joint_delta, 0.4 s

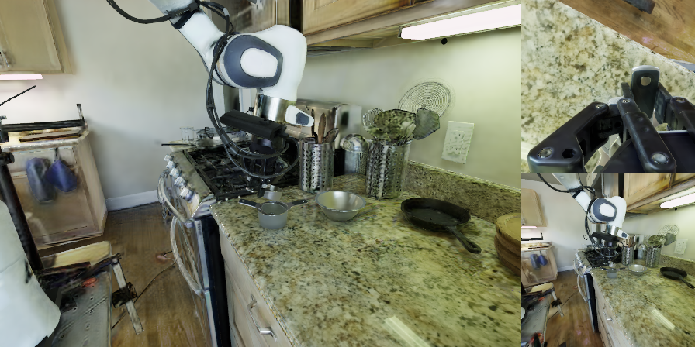R joints 6 8 -5 -127 7 123 -27, 483 28 132, -21 10 -97, -36 92 17, 25. Camera 219 -484 374, 45 83 -33, 87 -49 -4

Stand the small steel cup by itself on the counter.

R505500498499500501506475
